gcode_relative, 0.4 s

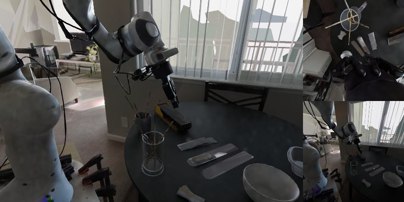R 480 -37 284, 22 -39 -90, 69 71 -14, 43. Camera 52 -504 562, 51 76 -39, 83 -56 1

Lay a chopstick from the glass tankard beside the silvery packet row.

G91 G1 X-4.8 Y3.2 Z3.5 A0.2 B-0.7 C-0.7 S42.4
